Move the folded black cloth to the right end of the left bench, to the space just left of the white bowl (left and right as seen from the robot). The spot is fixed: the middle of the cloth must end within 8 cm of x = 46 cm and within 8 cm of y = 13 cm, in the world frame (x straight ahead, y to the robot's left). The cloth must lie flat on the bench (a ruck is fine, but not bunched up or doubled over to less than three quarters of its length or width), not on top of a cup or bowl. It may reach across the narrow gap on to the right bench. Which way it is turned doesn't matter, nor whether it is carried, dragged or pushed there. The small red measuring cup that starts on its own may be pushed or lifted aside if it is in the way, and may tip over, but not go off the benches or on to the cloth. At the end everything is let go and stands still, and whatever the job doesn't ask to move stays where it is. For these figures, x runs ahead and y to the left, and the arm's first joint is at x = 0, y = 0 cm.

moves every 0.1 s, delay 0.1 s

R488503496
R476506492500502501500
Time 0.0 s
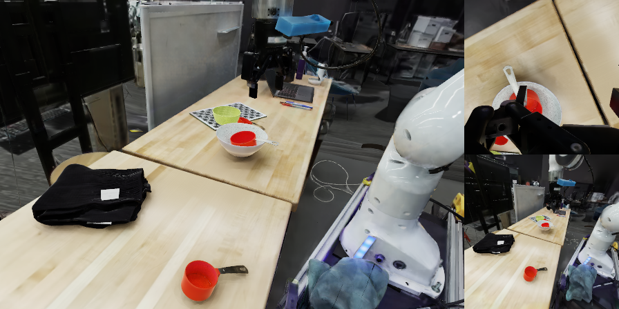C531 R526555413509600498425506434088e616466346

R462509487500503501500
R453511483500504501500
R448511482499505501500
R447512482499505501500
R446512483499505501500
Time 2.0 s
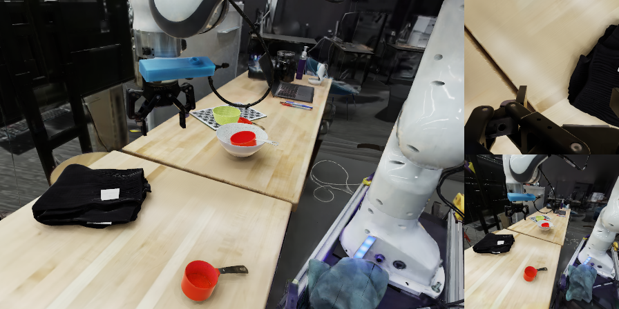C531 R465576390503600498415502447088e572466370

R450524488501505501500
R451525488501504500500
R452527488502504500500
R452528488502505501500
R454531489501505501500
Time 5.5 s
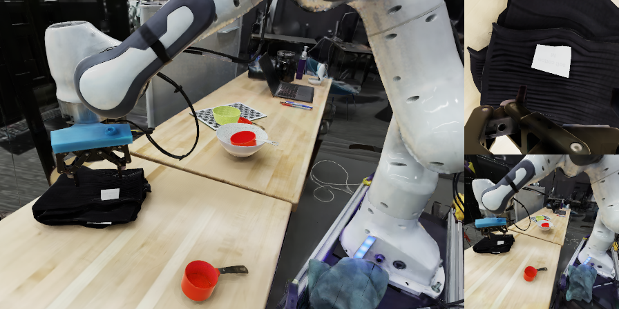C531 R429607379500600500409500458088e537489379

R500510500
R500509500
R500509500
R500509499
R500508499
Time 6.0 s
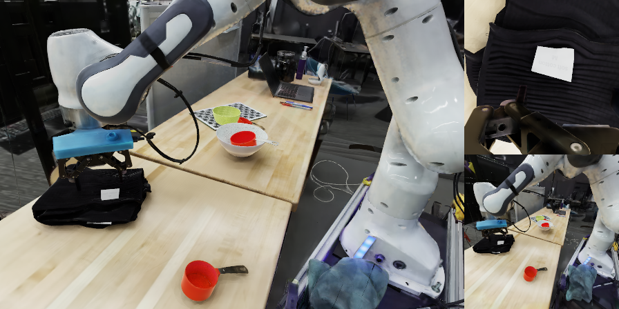C531 R429610379500600500409500457088e536491380

R500509499
R500509500
R500508500
R500509500
R500509500
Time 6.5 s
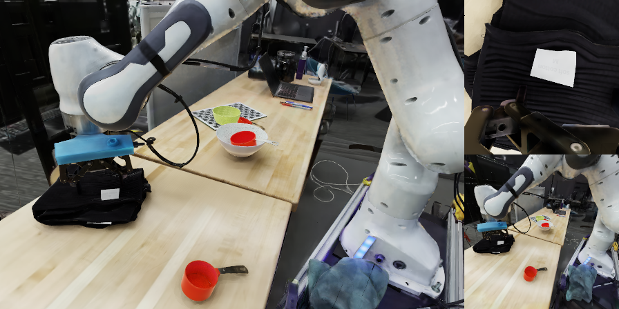C531 R429613379500600500410500457088e535492380

R500508500
R500510500
R500512500
R500512500
R500515500
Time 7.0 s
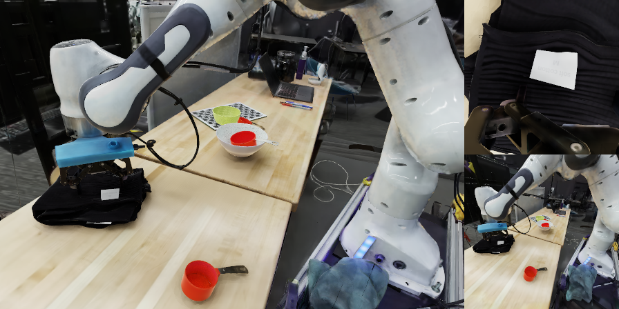C531 R429615379500600500410500457088e534493380

R500500500
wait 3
R502501500
R502501500
R507505502
R513509505
R526509511
R540509517
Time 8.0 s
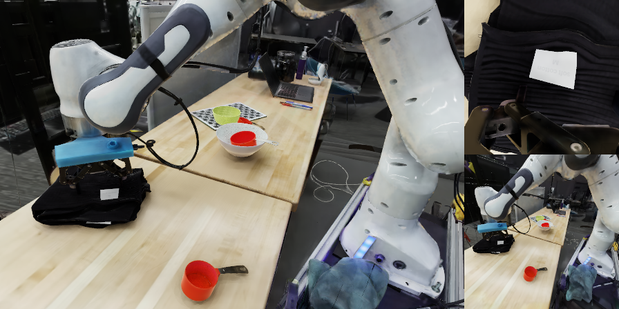C531 R428615380499600500409499457088e535492380

R553508523
R553507521
R559507521499499497500
R563506520499498497500
R567506520499498497500
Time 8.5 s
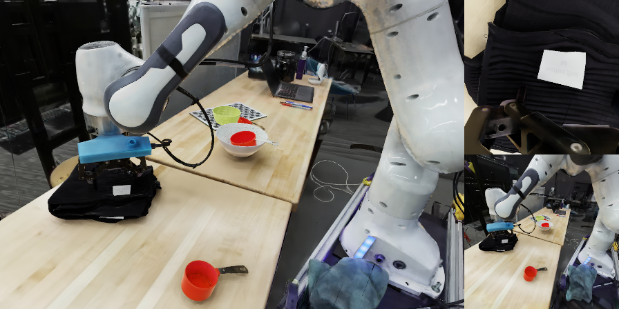C531 R436615386497600501409498459088e540487381

R559505515499498497500
R561505515498498497500
R563505514498498497500
R567504516498498498500
R558504512498498497500
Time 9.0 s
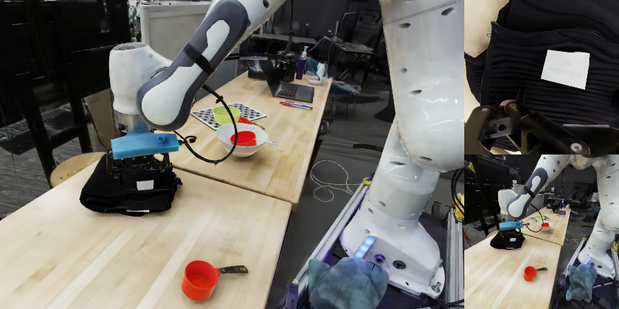C531 R450616393497600502409499459088e547481382

R560504513498498497500
R561503513498498498500
R565503515497498498500
R557503512497498498500
R559503513498499498500
